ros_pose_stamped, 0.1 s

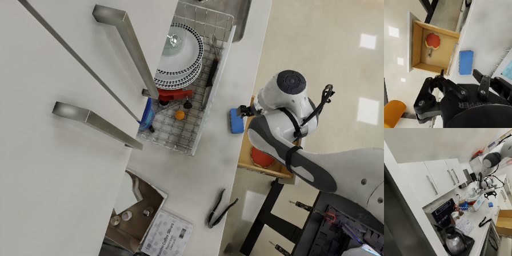R 589 -302 95, 0 -1 -100, 87 49 -1, 87. Camera 688 9 938, 10 -18 -98, -87 -50 0
pose: {position: {x: 0.5888, y: -0.3024, z: 0.0946}, orientation: {x: 0.503, y: 0.865, z: -0.005, w: 0.002}}
gripper: {position: 0.0872}

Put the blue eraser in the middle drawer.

pose: {position: {x: 0.6253, y: -0.2829, z: 0.0704}, orientation: {x: 0.487, y: 0.873, z: -0.001, w: -0.002}}
gripper: {position: 0.0874}
